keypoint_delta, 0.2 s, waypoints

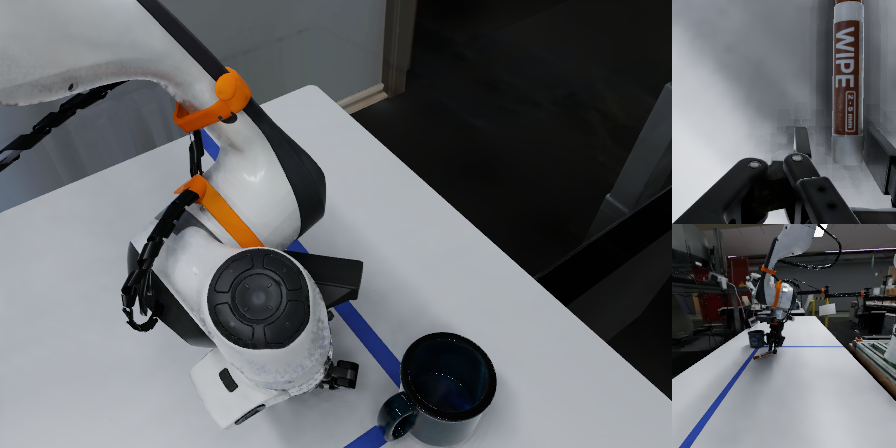R -43 656 320, 2 96 29, 98 3 -18, 39. Camera 674, 0 76 66, 100 0 0

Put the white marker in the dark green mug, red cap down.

R501504498511500502502497504
